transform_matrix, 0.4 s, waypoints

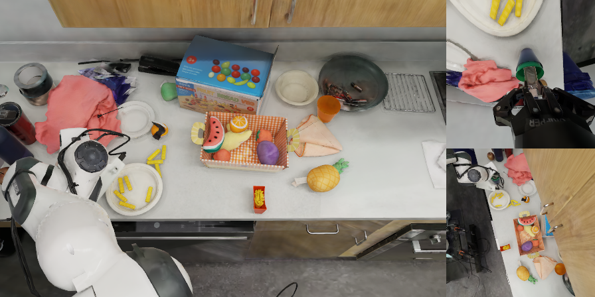R 557 419 129, 25 54 -80, -89 45 2, 31. Camera 157 -56 1073, 46 2 -89, 4 -100 0
matrix: -0.371 -0.893 0.254 0.557 -0.712 0.449 0.540 0.419 -0.596 0.019 -0.802 0.129; gripper: 0.031

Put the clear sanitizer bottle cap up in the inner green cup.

matrix: -0.370 -0.887 0.277 0.562 -0.712 0.462 0.529 0.420 -0.597 -0.002 -0.802 0.107; gripper: 0.000
